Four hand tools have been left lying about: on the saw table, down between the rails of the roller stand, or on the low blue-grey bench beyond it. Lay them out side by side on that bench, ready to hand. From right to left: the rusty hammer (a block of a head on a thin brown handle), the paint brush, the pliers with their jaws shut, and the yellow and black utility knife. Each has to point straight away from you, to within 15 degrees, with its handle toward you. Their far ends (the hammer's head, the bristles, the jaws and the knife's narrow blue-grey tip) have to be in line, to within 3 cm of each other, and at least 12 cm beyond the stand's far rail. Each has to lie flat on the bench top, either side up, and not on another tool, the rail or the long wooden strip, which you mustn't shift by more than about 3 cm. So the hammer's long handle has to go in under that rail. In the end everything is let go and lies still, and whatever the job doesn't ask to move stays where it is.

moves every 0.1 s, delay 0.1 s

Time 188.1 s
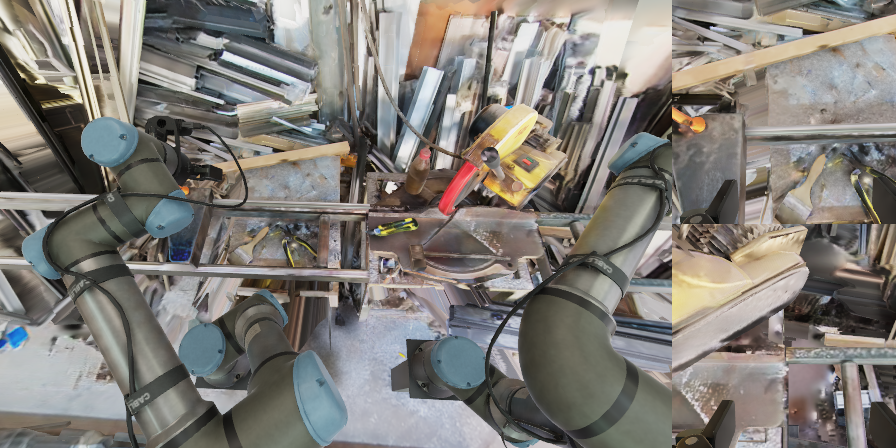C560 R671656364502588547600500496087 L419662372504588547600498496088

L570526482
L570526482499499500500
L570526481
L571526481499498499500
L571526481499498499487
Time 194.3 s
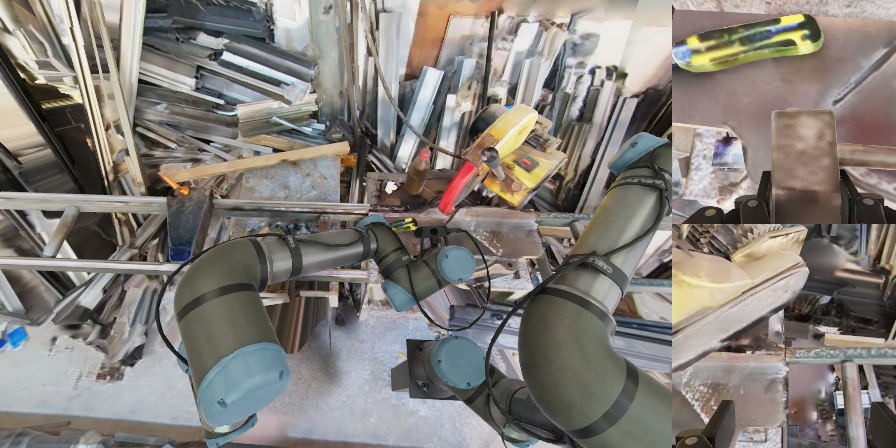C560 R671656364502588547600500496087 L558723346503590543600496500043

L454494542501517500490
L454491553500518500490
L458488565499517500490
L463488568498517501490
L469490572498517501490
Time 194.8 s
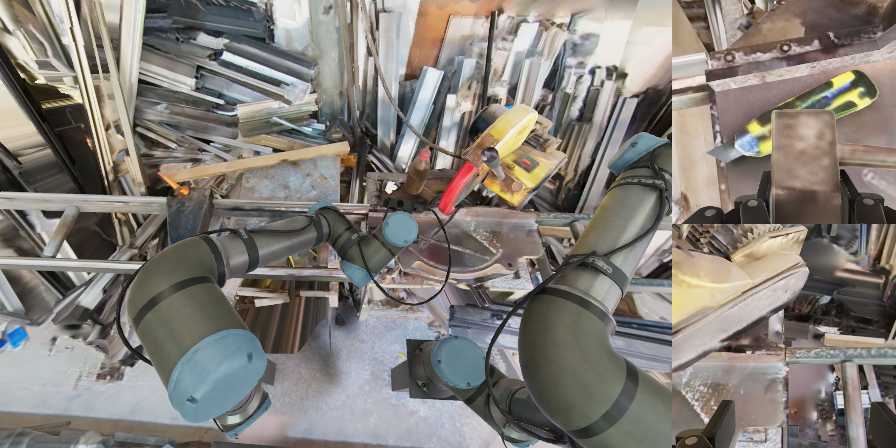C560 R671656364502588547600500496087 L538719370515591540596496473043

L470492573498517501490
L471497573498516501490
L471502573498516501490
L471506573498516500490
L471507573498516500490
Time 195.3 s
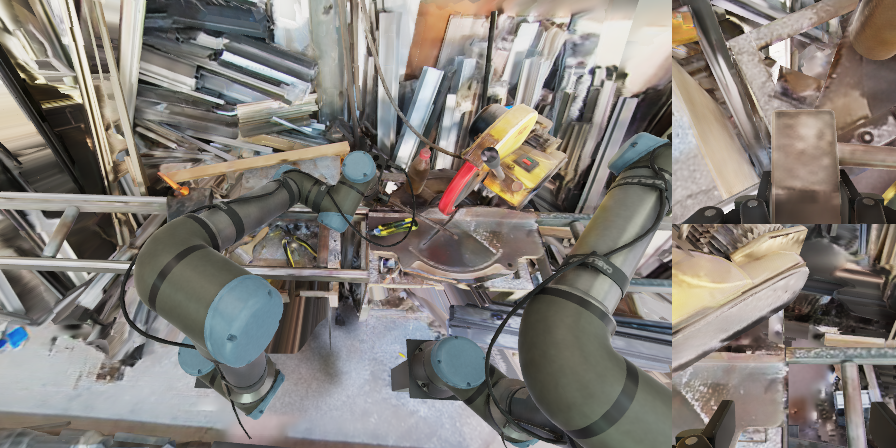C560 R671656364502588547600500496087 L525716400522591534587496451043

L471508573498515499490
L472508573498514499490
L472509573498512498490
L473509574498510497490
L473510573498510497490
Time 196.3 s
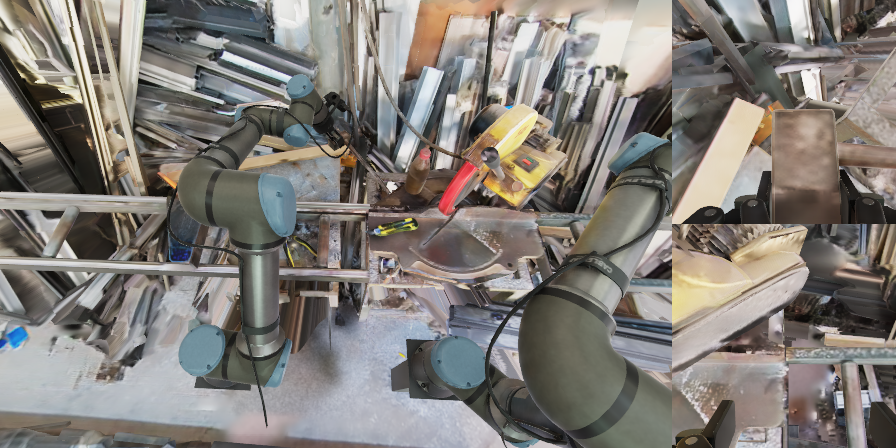C560 R671656364502588547600500496087 L496724470539590518554493416043

L476530542515541503490
L479532528514539503490
L487538507510526502490
L492539499505514501490
L496534480500504500490
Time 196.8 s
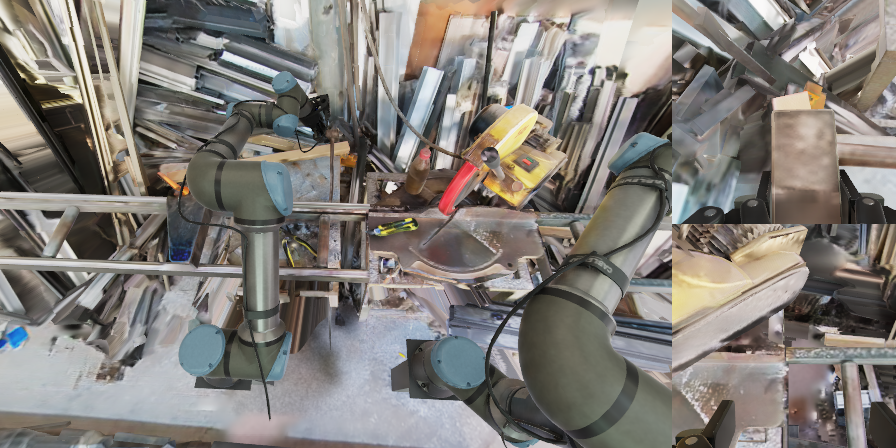C560 R671656364502588547600500496087 L488738481543589514507513401043

L497526469498502500490
L497517459496501500490
L497511458496501500490
L496512456494501501490
L497514456494501501490
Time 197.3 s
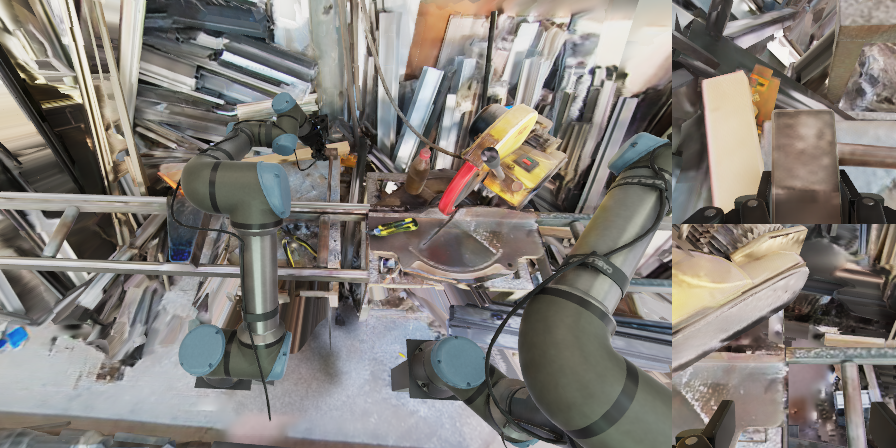C560 R671656364502588547600500496087 L487746464543590508504507400043

L497517457493502501490
L498517457493502500490
L498514467493502500490
L499510476495501500490
L499506489
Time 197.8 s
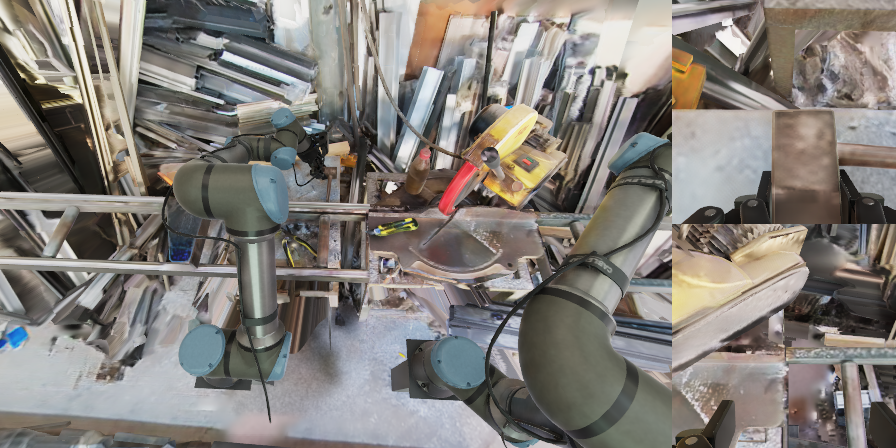C560 R671656364502588547600500496087 L487753448542591499502498400043

L500504494
L500502499500500500515
L500502499499500500515
L500502499499500500515
L500501499499500500509
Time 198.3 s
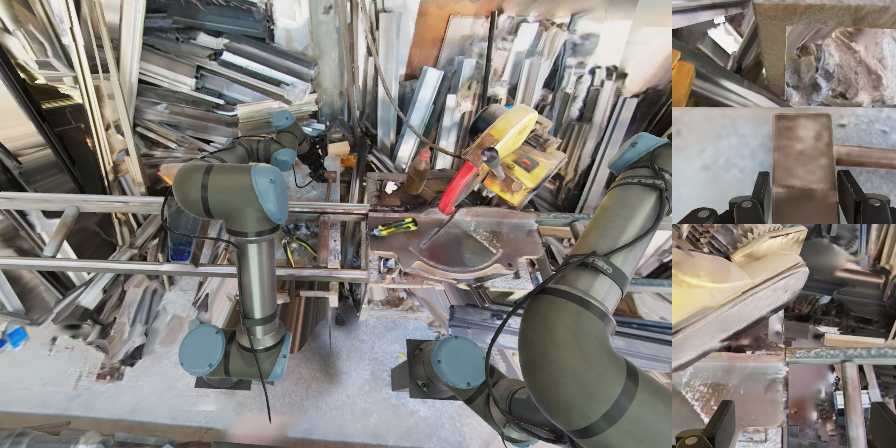C560 R671656364502588547600500496087 L486753447542591498502497400053

L500503498
L500503498
L500502499
hold
hold
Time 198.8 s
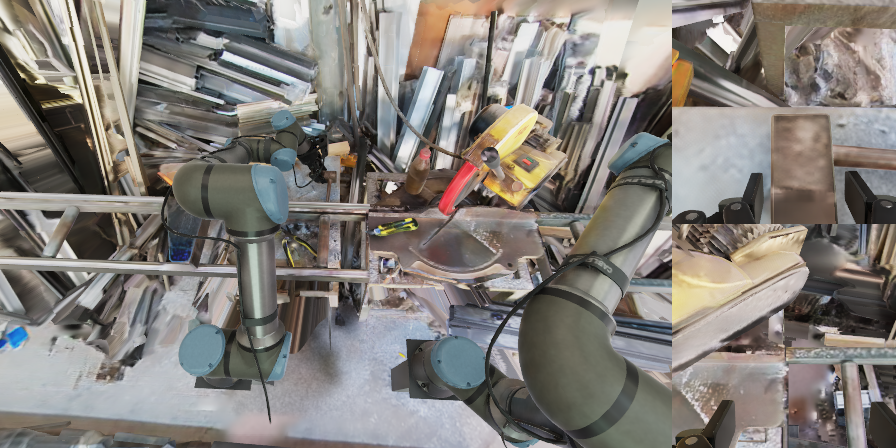C560 R671656364502588547600500496087 L486754447542591497502496400058

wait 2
L497494500
L494487500
L484472496499498501500
L477461492498495502500
L464456474495488506500
L457458459492483509500
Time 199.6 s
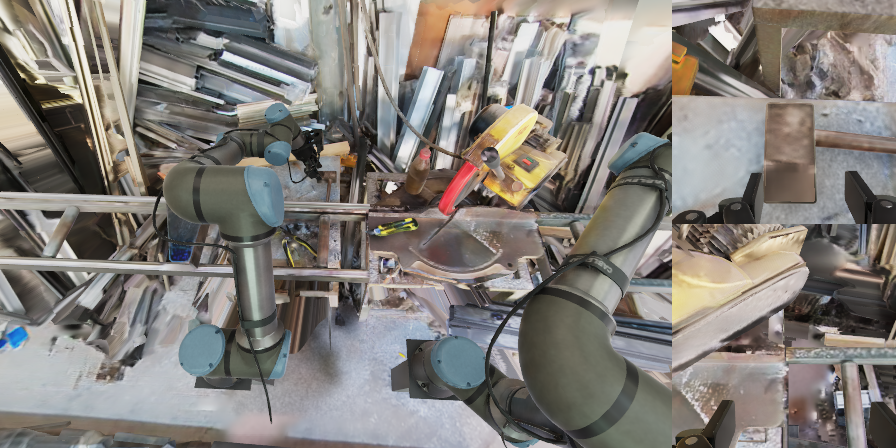C560 R671656364502588547600500496087 L479742443540592497508493401058

L451460447491478512500
L451462445491478512500
L451466442493477513530
L451470441493478512530
L451478438495479513529
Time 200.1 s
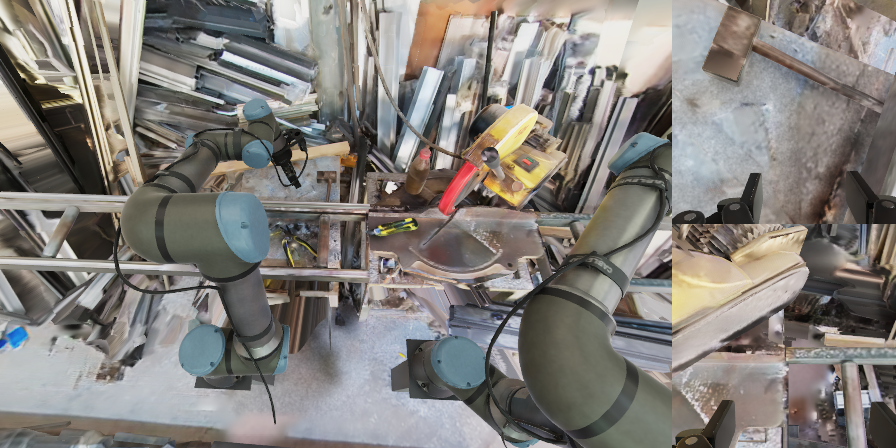C560 R671656364502588547600500496087 L460727419525597495540485410065

L450484436496480513515
L451493435497481513500
L451498436497482512500
L451515440497484512500
L451527443498486512500
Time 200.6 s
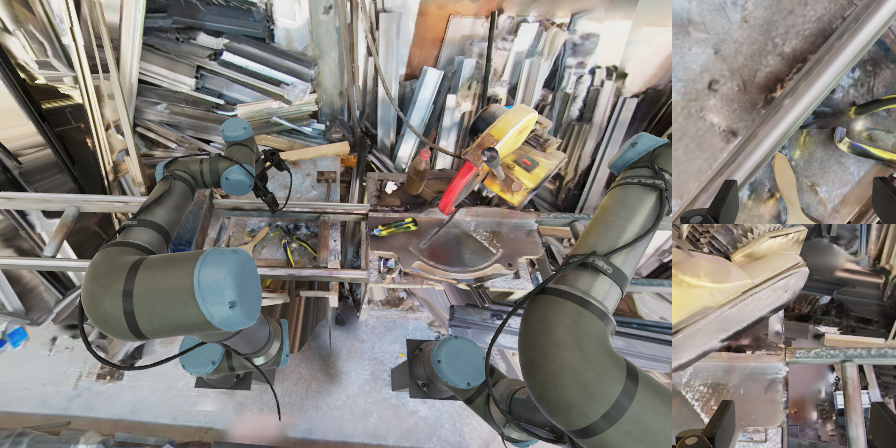C560 R671656364502588547600500496087 L437723386506600492570490429088

L453542450498488511500
L455547453499489510500
L464550463499492508500
L472547470499494506500
L485536484499497503500
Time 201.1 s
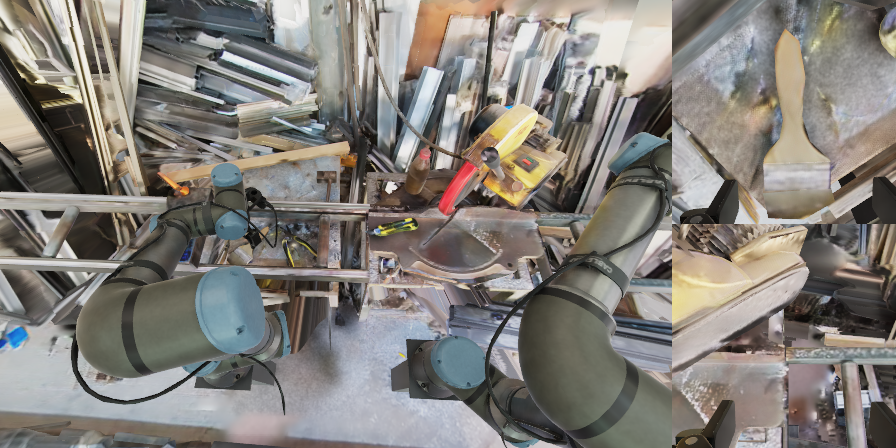C560 R671656364502588547600500496087 L420742367494599489580499440088

L492526492
L498512499
L498505499
hold
hold
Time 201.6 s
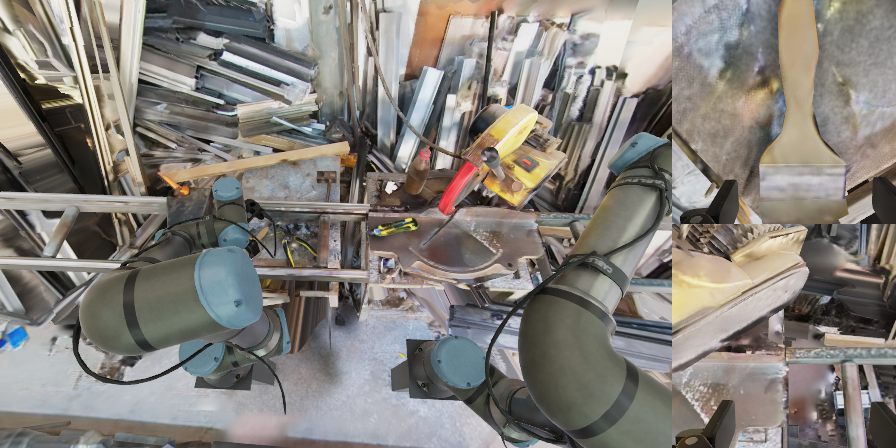C560 R671656364502588547600500496087 L417751364492599488581500442088

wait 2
L499504498
L499508496500499500500
L498514495
L498517496
L499516498
L499512499
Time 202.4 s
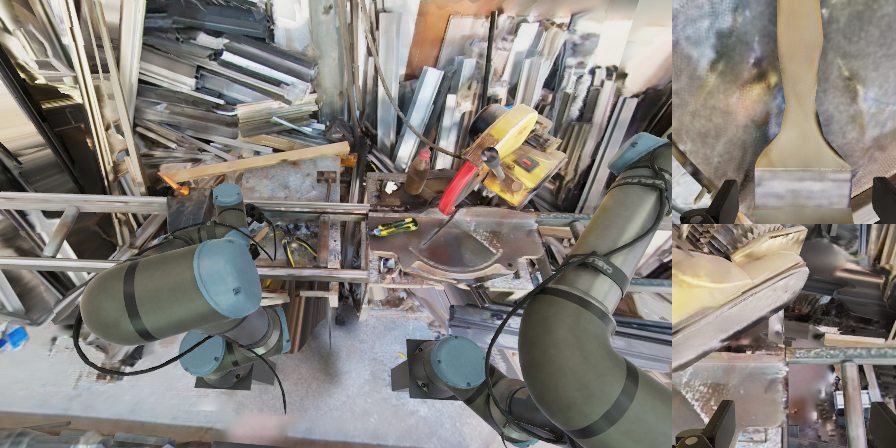C560 R671656364502588547600500496087 L417756362492599489582500443088

L499506499500500500460
L500503499500500500460
L500500499500500500460
L500499500500500500460
L499496503500500500460
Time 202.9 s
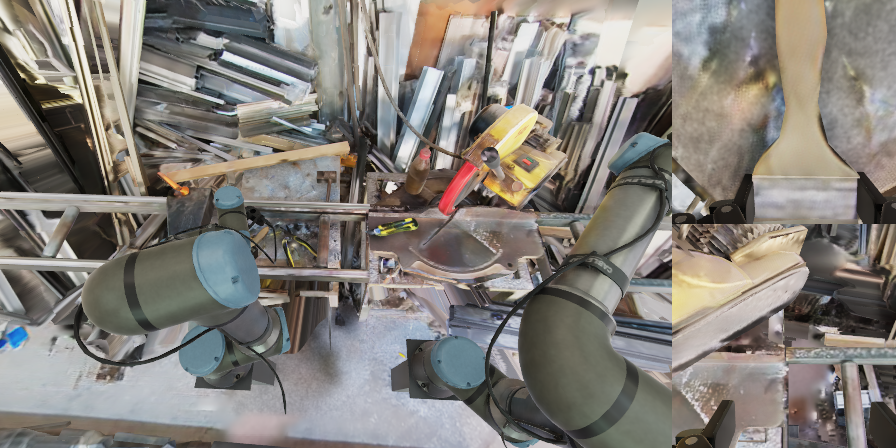C560 R671656364502588547600500496087 L417758362492599489582500443065

L497493505500500500460
L496483507500500500460
L496475506
L498474504
L499480502
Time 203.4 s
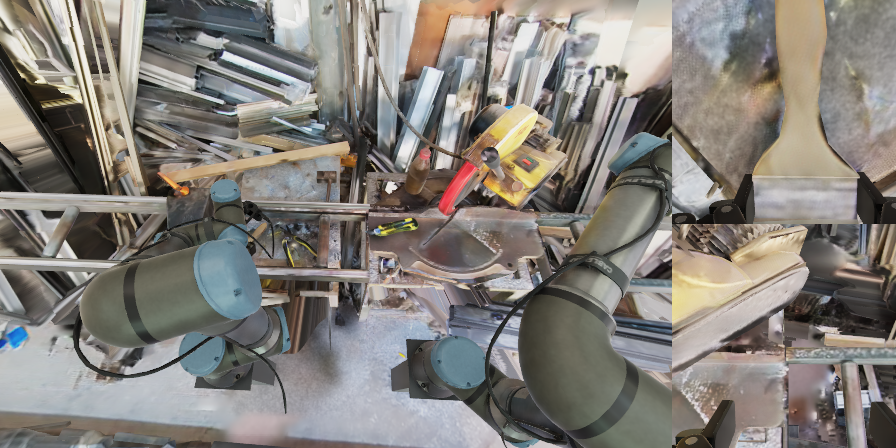C560 R671656364502588547600500496087 L415750364492599488582500442065

L500490501
L500496501
hold
hold
L501496502500504500490
L503493503500508499490
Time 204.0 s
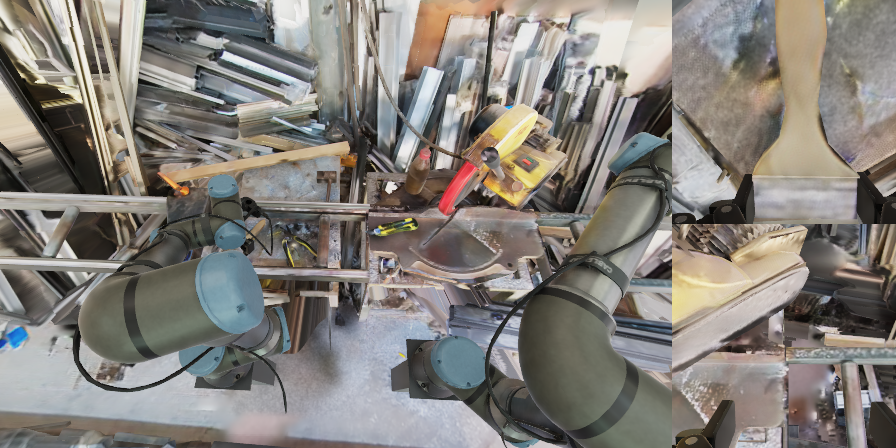C560 R671656364502588547600500496087 L415748364492599488581500442066

L509482508500519498490
L514475512500528497490
L522460524501538496490
L527452532501542496490
L532448545502541496490
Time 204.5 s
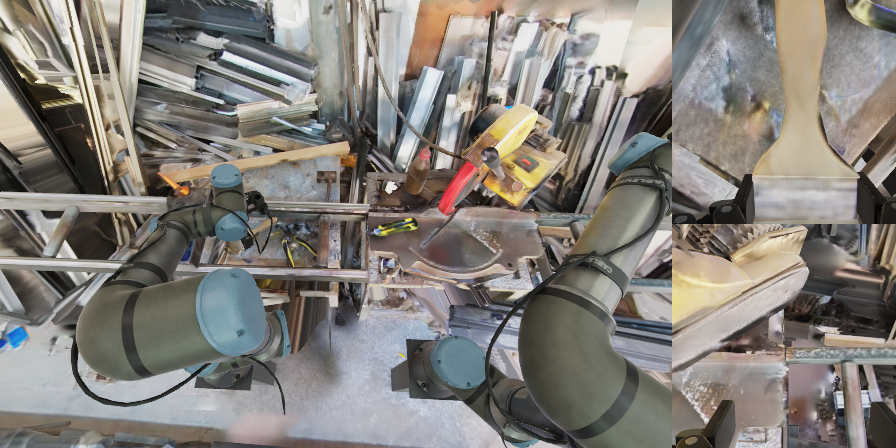C560 R671656364502588547600500496087 L422735372492599492547497412066

L533452550502538497490
L534466559502535497490
L534477563502535498490
L534493568502535498490
L534501569502535498490
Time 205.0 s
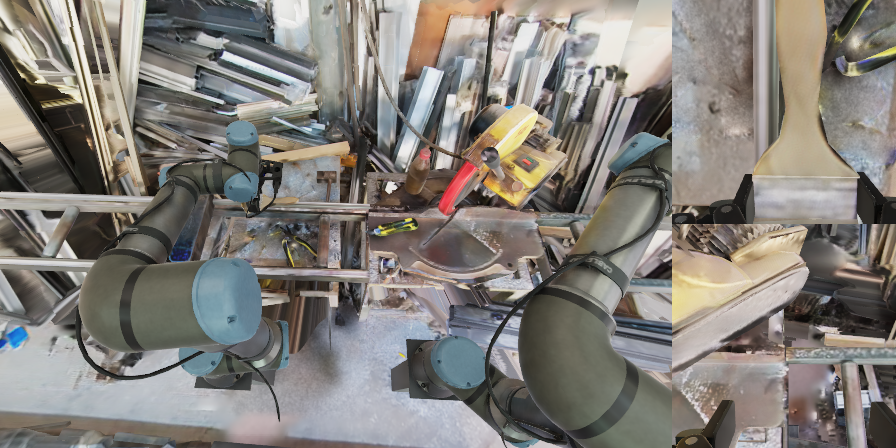C560 R671656364502588547600500496087 L436720399494600500490499400066

L534514568502534498490
L534519566503533499490
L534528563503537499490
L535531561503541500490
L533534551503547501490
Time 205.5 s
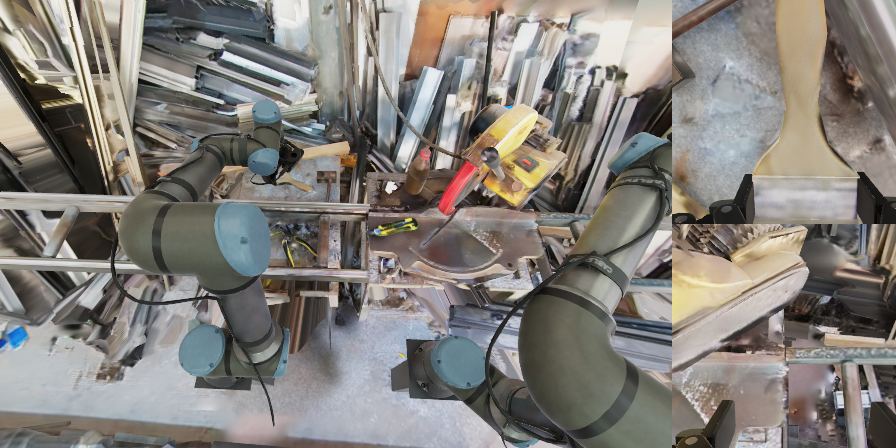C560 R671656364502588547600500496087 L449728427497600506443503418066

L531534542504549502490
L525534526504551503490
L522533517504550504490
L517533504503543504490
L513535497502535503490
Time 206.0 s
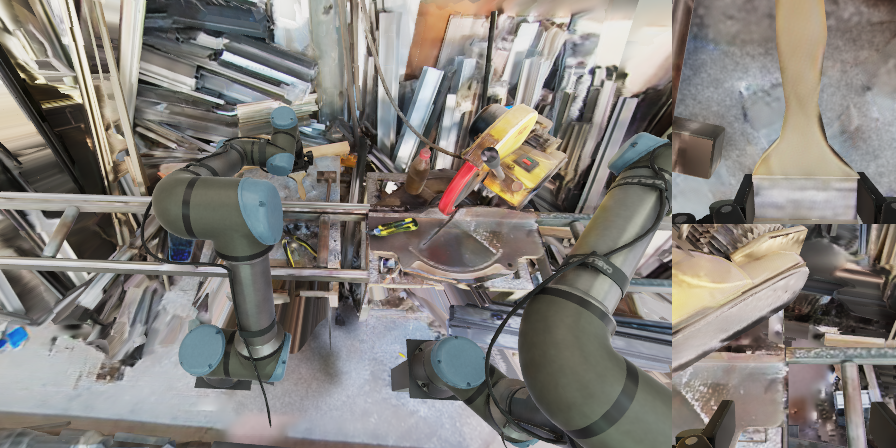C560 R671656364502588547600500496087 L461745443500599513401502489066

L507531492501520502490
L503527491500509501490
L501520492
L500516493
L500509496
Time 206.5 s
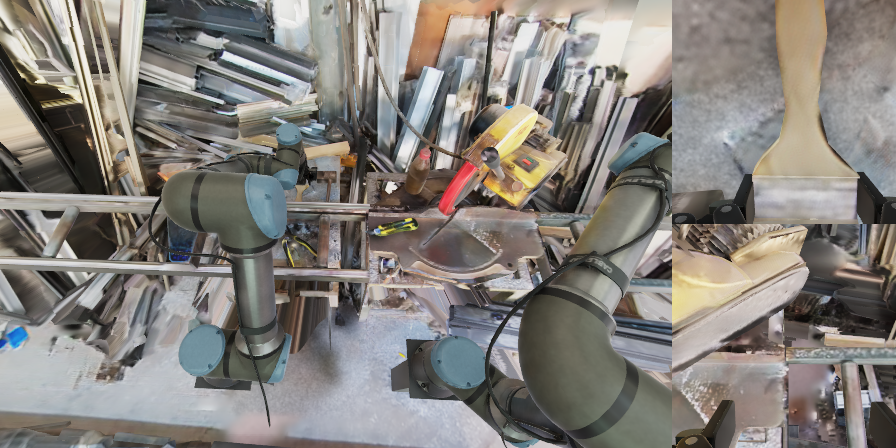C560 R671656364502588547600500496087 L463756440501599514400500506066

L501505498
L501502499500500500522
L501502499500500500522
L500501499500500500522
L500500500500501500515
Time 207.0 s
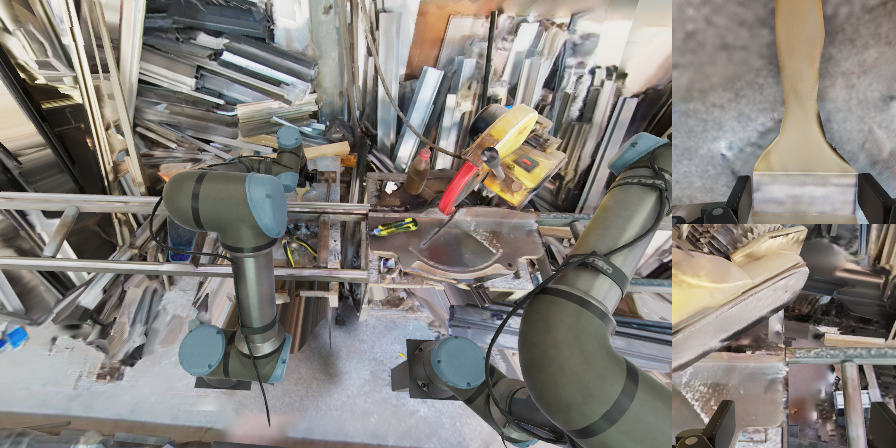C560 R671656364502588547600500496087 L463757439501599514400500506085

hold
hold
hold
hold
L500494499
L500487498
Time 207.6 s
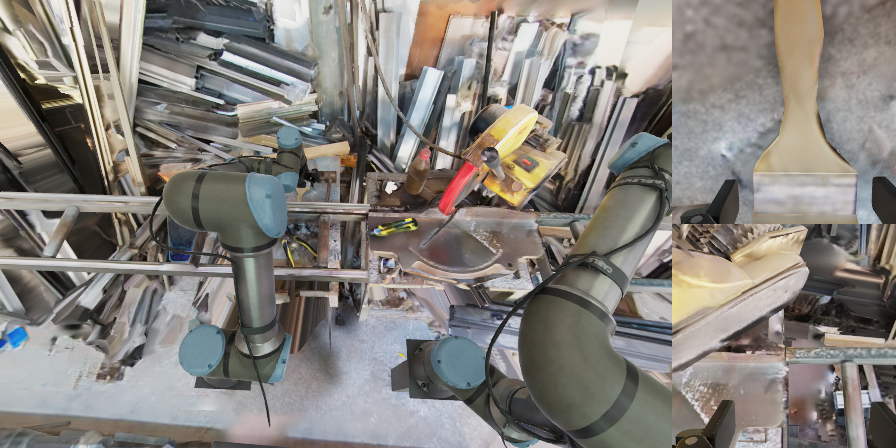C560 R671656364502588547600500496087 L463757439501599513400500507087

L499470491500499500500
L499458484
L496449465499496500500
L495448451497495500500
L493449439496493500500
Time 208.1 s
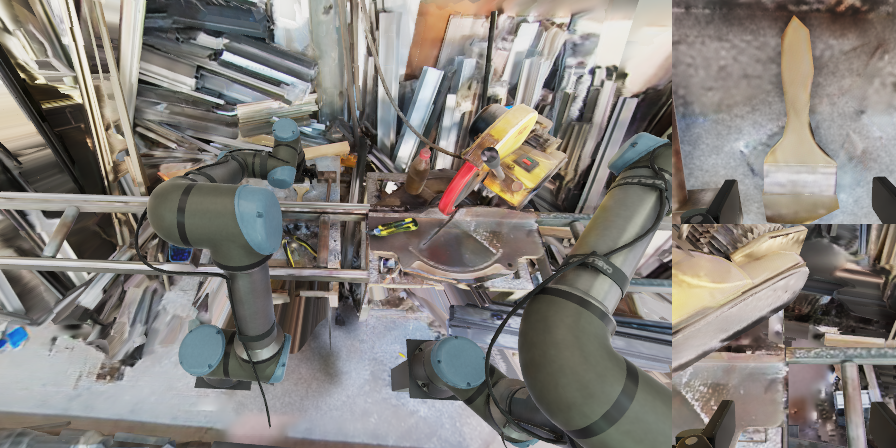C560 R671656364502588547600500496087 L462739427501599511400500502087

L493451437497492500500
L493464431497489500500
L493474428497486499500
L493496430496481498500
L492509434497477498500
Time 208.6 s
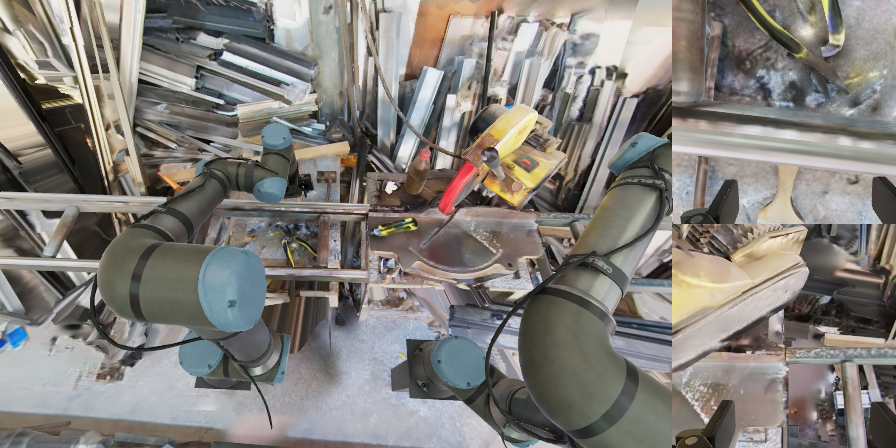C560 R671656364502588547600500496087 L460724396500600506401501483087

L493533444496470499500
L493547450496465499500
L495555465497468500500
L496552474498475500500
L498538489499487501500
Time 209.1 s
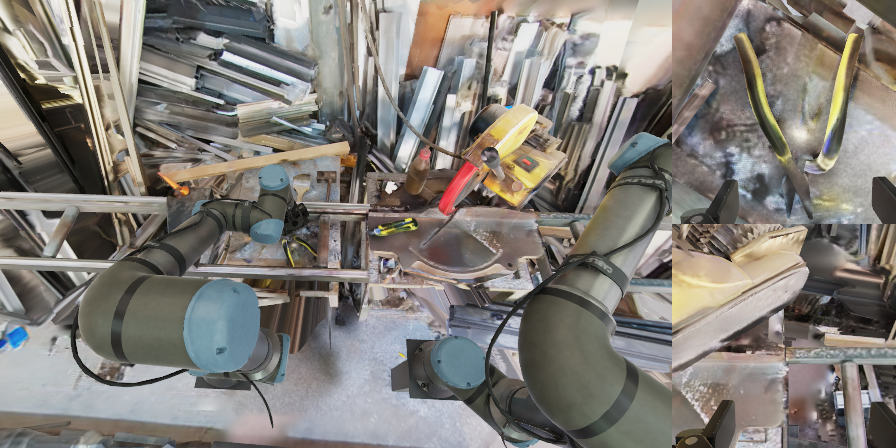C560 R671656364502588547600500496087 L458744375500600501420501440087

L499527495499494500500
L500511501
L500505500
hold
hold
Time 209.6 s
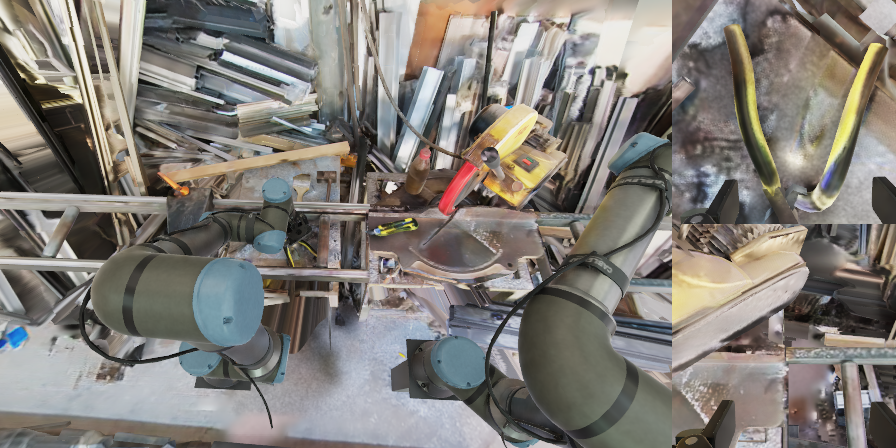C560 R671656364502588547600500496087 L458751374500600500423500436087

L499503501500499500500
L498507501500498500500
L498513501
L499517500
L500516500
L500512500
L500506500500500500460
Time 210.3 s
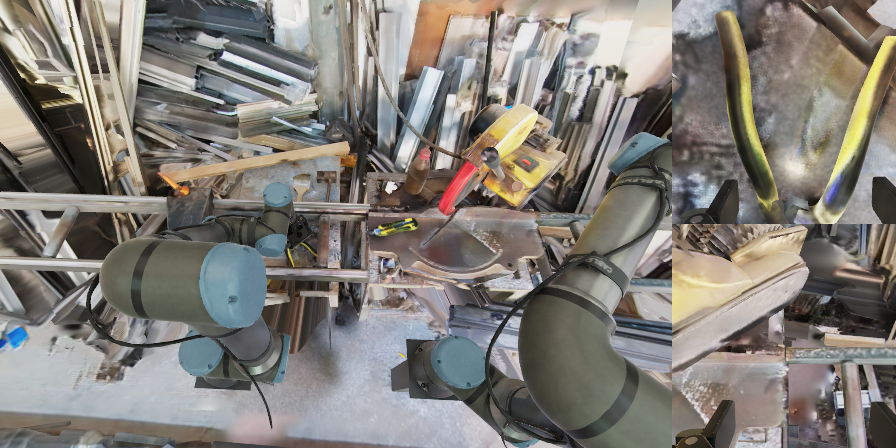C560 R671656364502588547600500496087 L457757374500600500424500435087

L500503500500500500460
L500500500500500500460
L500500500500500500460
L500499500500500500460
L500499500500500500460
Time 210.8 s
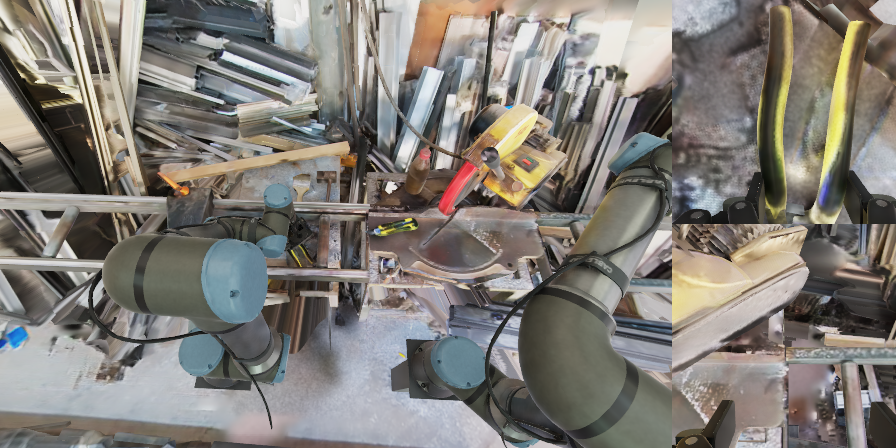C560 R671656364502588547600500496087 L458758374500600500424500435054

L497496499500500500460
L494493499
L493483498
L494475498
L497475500
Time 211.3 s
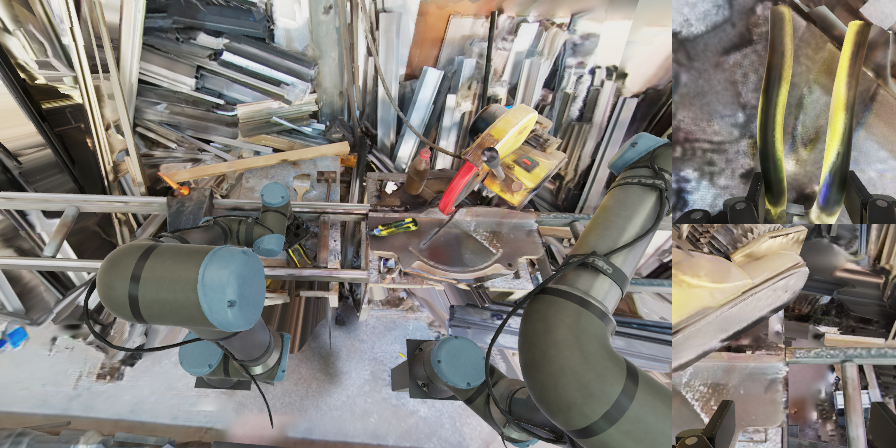C560 R671656364502588547600500496087 L456753373500600499424500435054

L498480501
L500490501
L500495501
hold
hold
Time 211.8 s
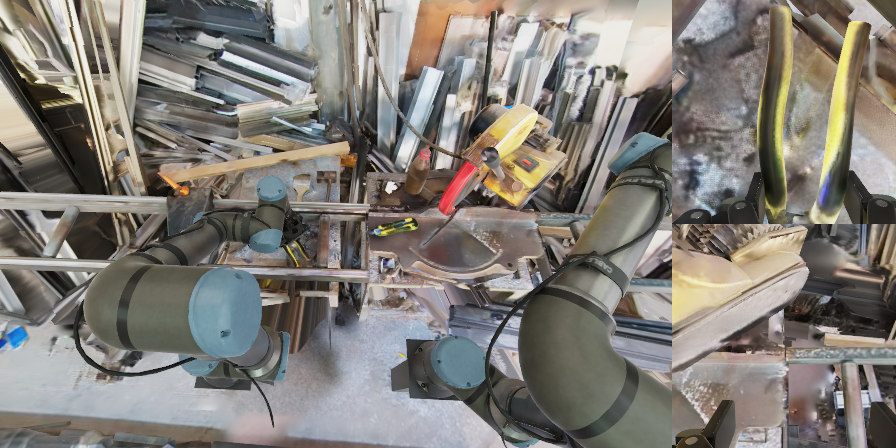C560 R671656364502588547600500496087 L455748373500600500424500435054

L496495501500496500490
L492490500500492500490
L484474501501481501490
L480462502501473502490
L480449513501466502490
L484445522501465501490
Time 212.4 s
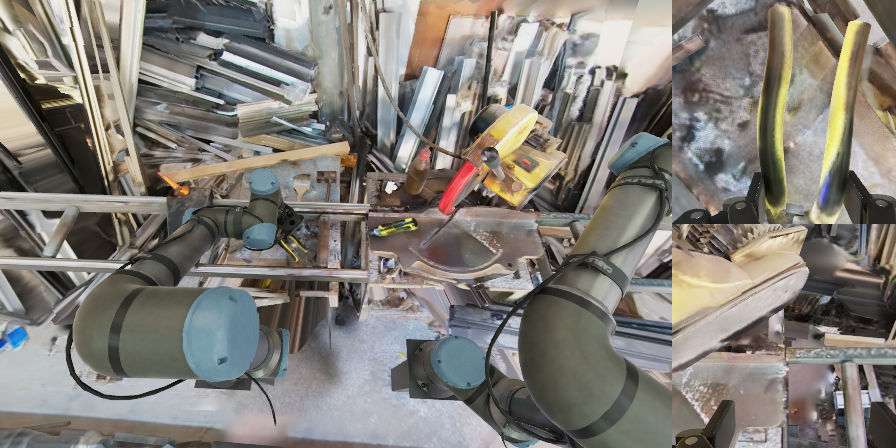C560 R671656364502588547600500496087 L449736374499600500448499415054

L490451540501473501490
L493460550500482501490
L496477566499496500490
L496487572498503499490
L498499577498511498490
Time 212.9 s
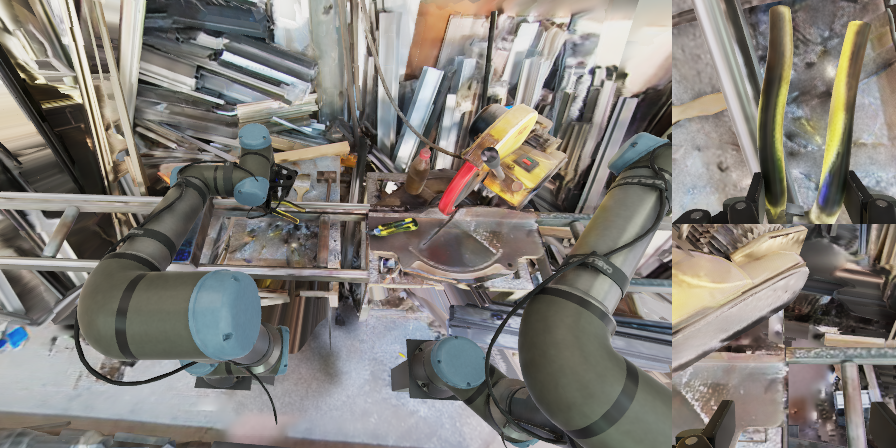C560 R671656364502588547600500496087 L445720395498600499471499404054

L498503576498514498490
L498513573499521498490
L497518569499525498490
L497531555500534498490
L496539545501540499490
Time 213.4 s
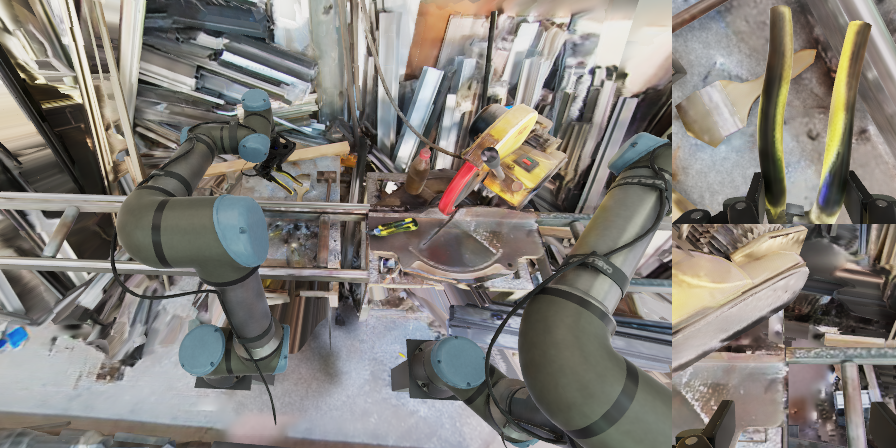C560 R671656364502588547600500496087 L443724428500600497443498418054

L495547525502547499490
L494547514502549500490
L494547497502542500490
L495545491501534500490
L497537487500518500490
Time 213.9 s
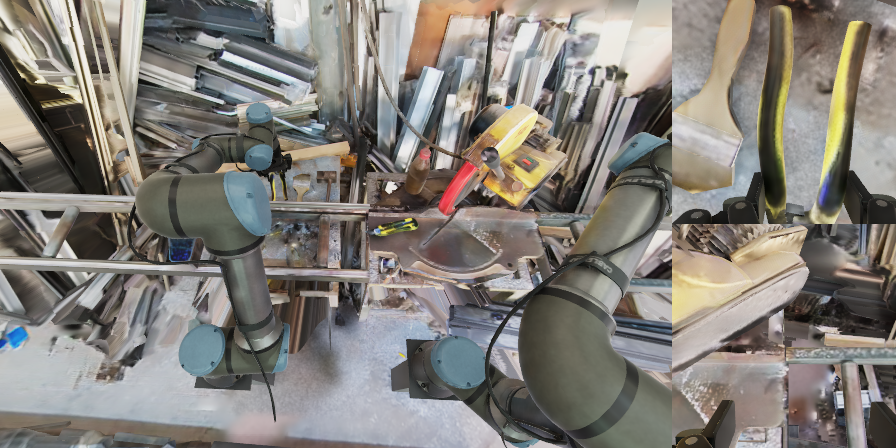C560 R671656364502588547600500496087 L440747435500600500403500477054

L498529490500508500490
L499520492
L499516493
L499509496
L499506498
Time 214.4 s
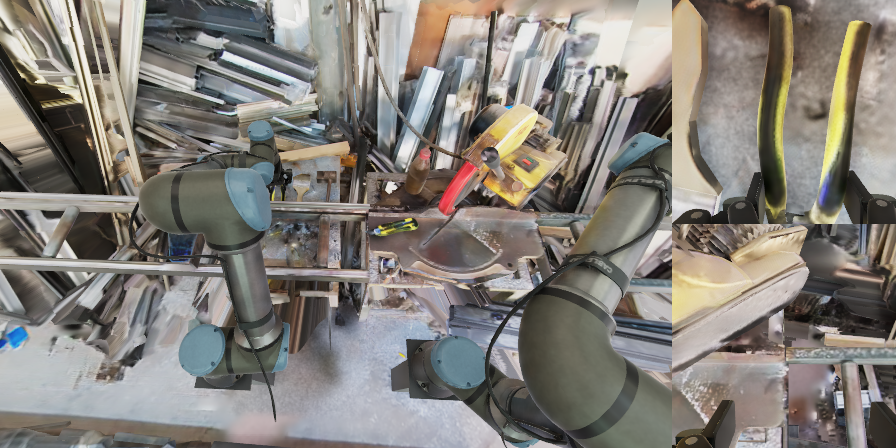C560 R671656364502588547600500496087 L440756432500600500401500484054

L500502500500500500515
L500501500500500500515
L500501500500500500515
L500501500500500500509
hold
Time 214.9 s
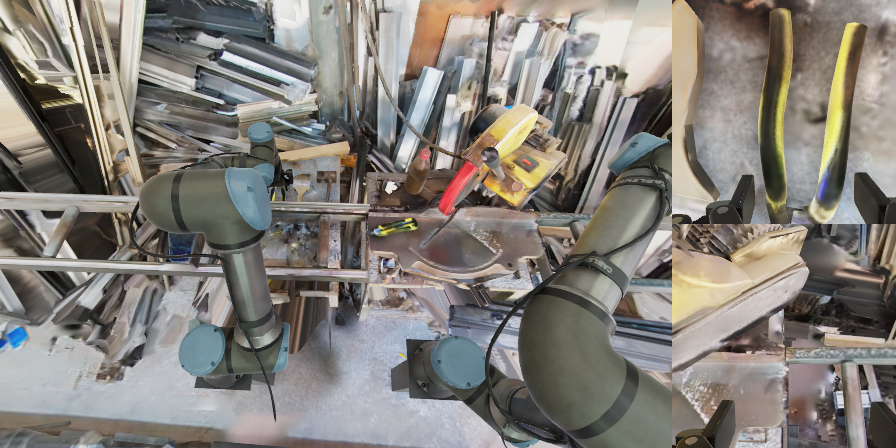C560 R671656364502588547600500496087 L440757432500600500401500484068

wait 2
L500494500
L500487500
L504471498500498500500
L509460497500496500500
L529453488501488499500
L544455480501481498500
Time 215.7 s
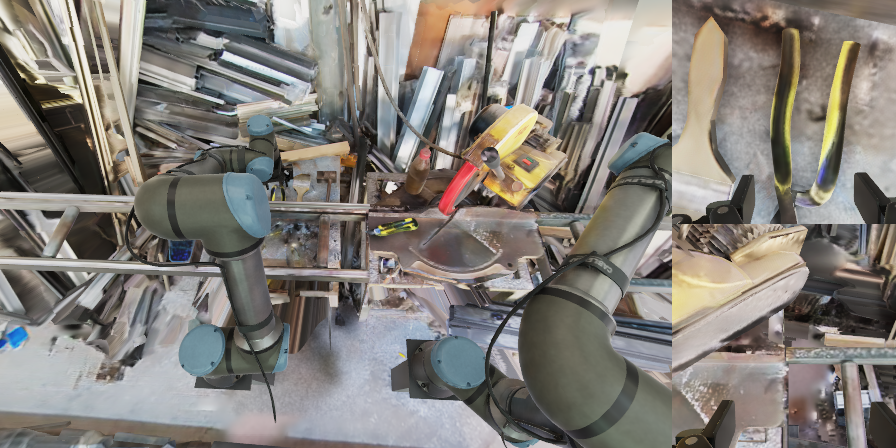C560 R671656364502588547600500496087 L443745430500600499402500479068

L558458472501475497500
L560461470500474496500
L563463469500473496485
L563464468500472496485
L565470465499471496486
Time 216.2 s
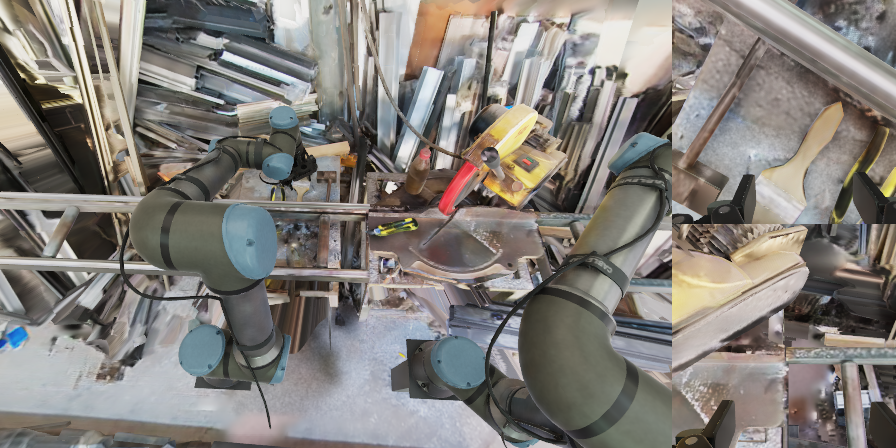C560 R671656364502588547600500496087 L471728417506600501420505441053

L565474463499470496500
L565482460499469496500
L564486458499468495500
L564491455499467495500
L564493455498468494500
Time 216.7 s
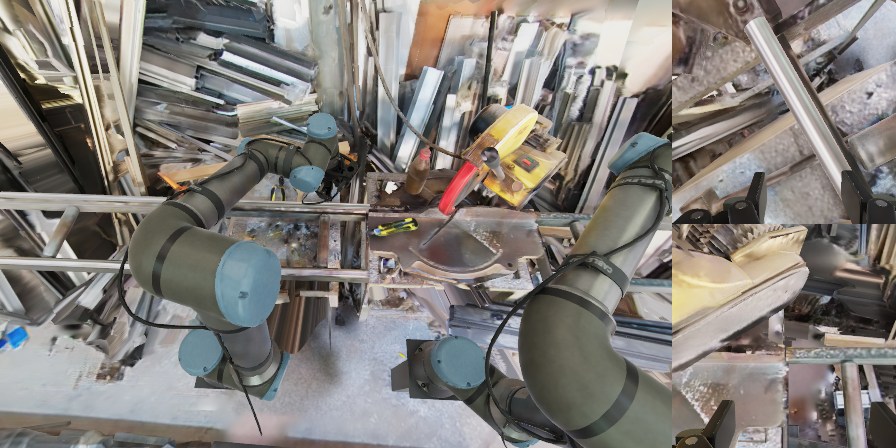C560 R671656364502588547600500496087 L501720400512599504459508409053

L564494454498468494500
L564495455497468494500
L561499457497469495500
L558502461497471495500
L545511472498479496500
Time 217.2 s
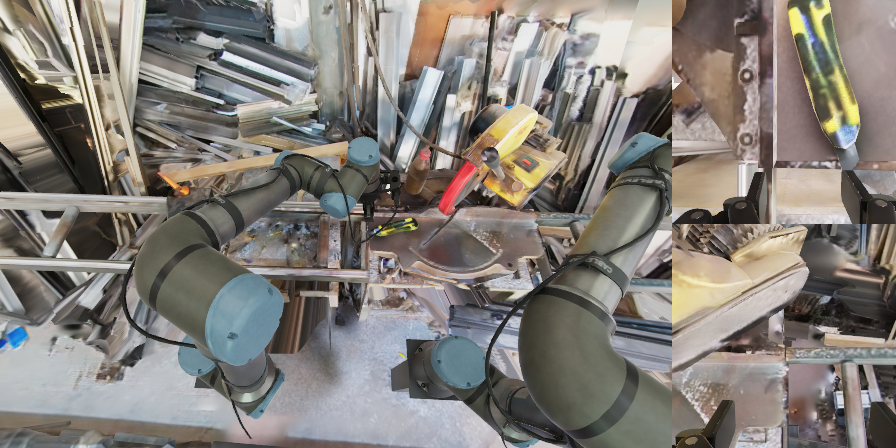C560 R671656364502588547600500496087 L528719383517598507504506400053

L536518480498484496500
L520521491499493498500
L512519495499496499500
L503510500
L502504500
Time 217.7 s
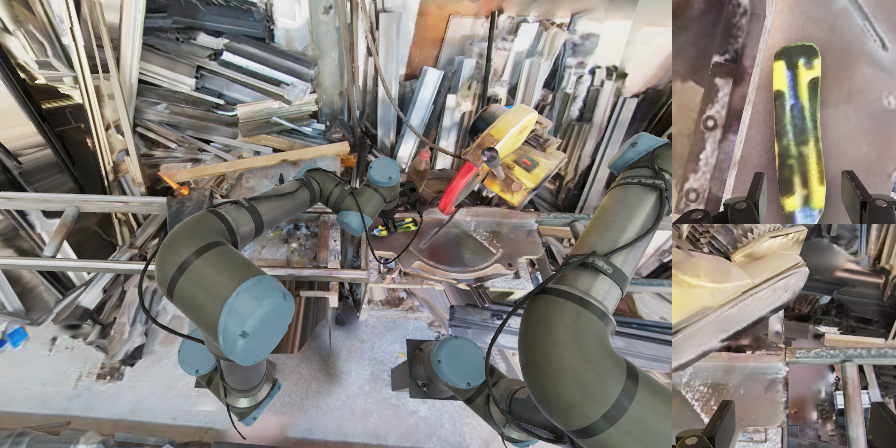C560 R671656364502588547600500496087 L540727376520598508523503403053

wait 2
L500503500
L500506500500498500500
L501513500
L503516501
L503516501
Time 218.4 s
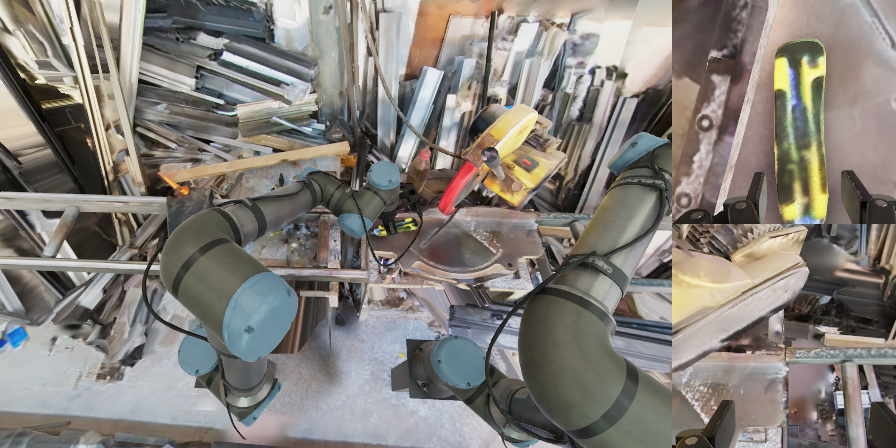C560 R671656364502588547600500496087 L541730377519598508524503403053

L503512501
L501506500500500500460
L501502499500500500460
L500499499500500500460
L500498500500500500462
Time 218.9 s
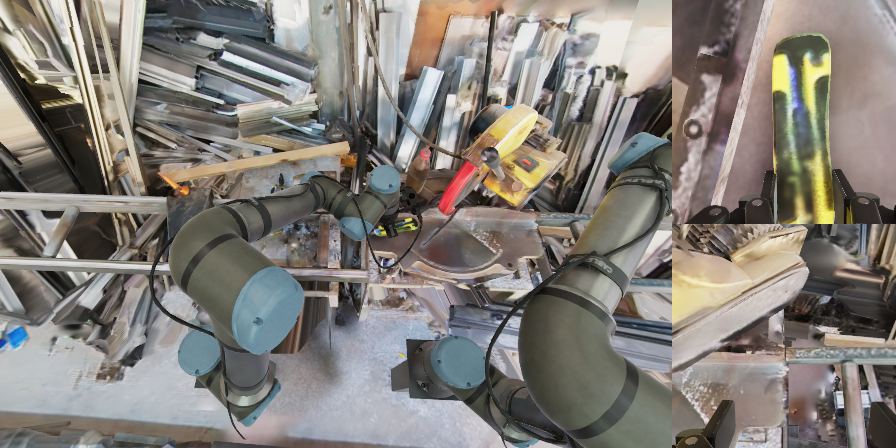C560 R671656364502588547600500496087 L541733377519598508524503403038

L498494498500500500462
L497491497500500500462
L494481495
L492475494
L492476494
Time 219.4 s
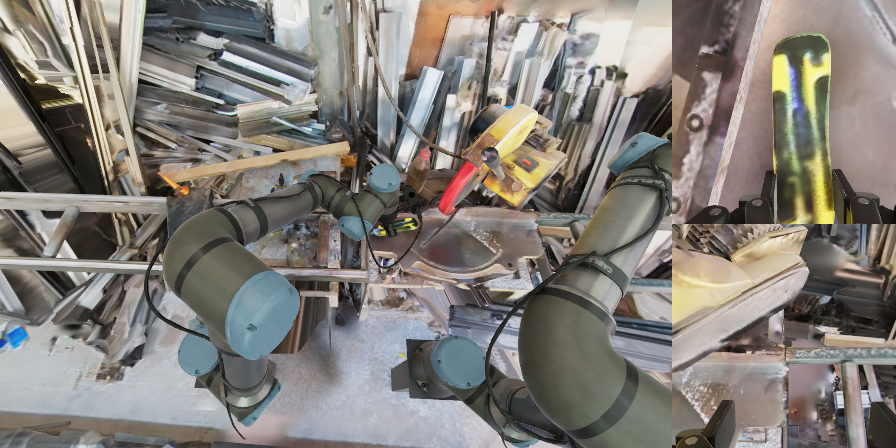C560 R671656364502588547600500496087 L540728375519598508524503403038

L495482496
L498491499
L499495500
L500498501
L500498501
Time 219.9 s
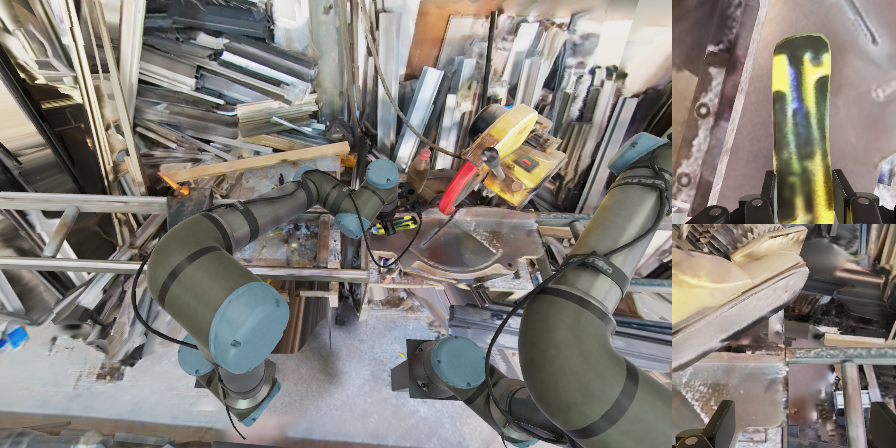C560 R671656364502588547600500496087 L538724374519598508524503403038

L500498501
L500498501
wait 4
L494497503501503500490
L488495506501507501490
L472491516501514501490
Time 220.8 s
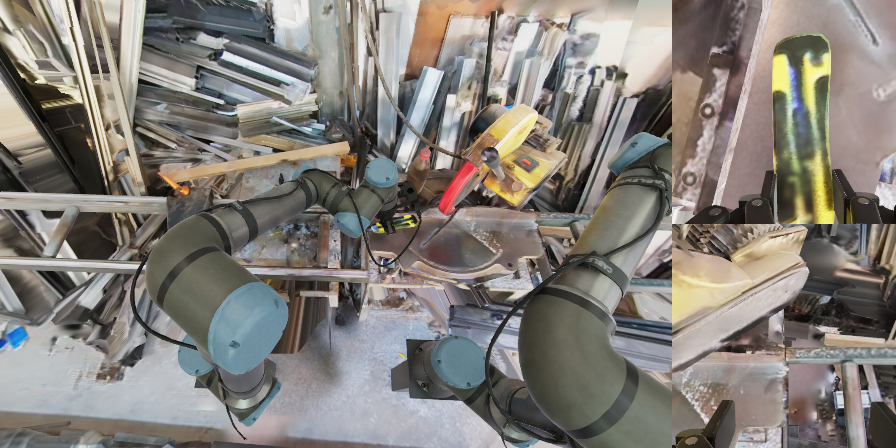C560 R671656364502588547600500496087 L537723375520598508522504403038

L461489523500519501490
L447487537500522501490
L441489543499522502490
L436493550499520502490
L437496550498519502490
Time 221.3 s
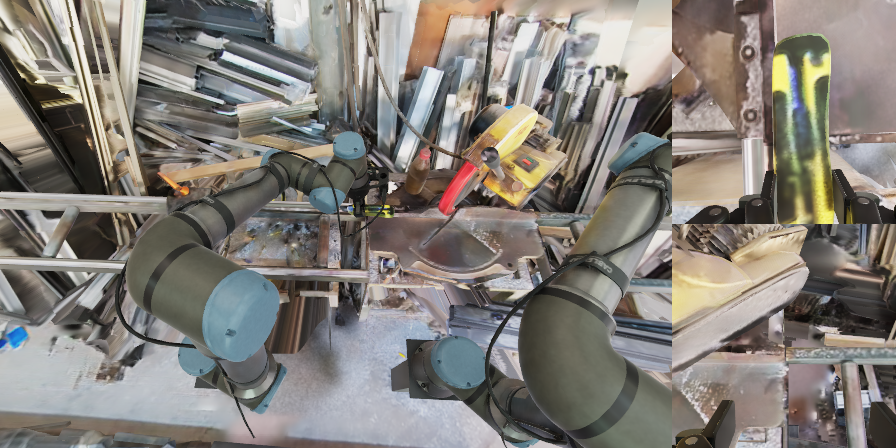C560 R671656364502588547600500496087 L513717391519598501489503401038

L437501551498518502490
L437503552498518502490
L437506552498519501490
L437507551498520501490
L436512549498522501490
